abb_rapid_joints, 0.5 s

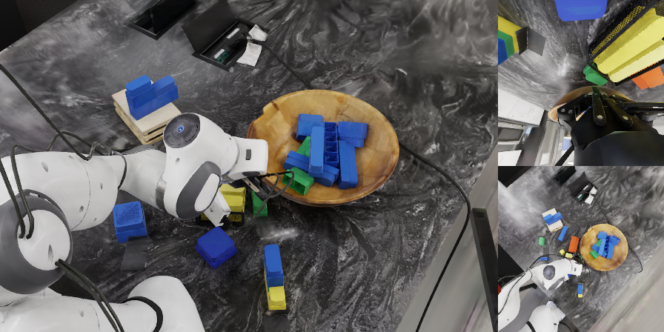R joints -43 -39 68 -162 36 162 20, 447 51 74, 44 -25 -86, 48 88 -1, 0. Camera -258 -250 1070, 58 27 -77, 43 -90 0
MoveAbsJ [-43.3,-39.0,68.0,-161.7,36.5,162.3,19.8], vmax, fine, tool0;
g_MoveTo 0.0;

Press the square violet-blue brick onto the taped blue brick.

MoveAbsJ [-45.2,-38.0,69.2,-160.1,35.9,162.8,19.8], vmax, fine, tool0;
g_MoveTo 0.2;
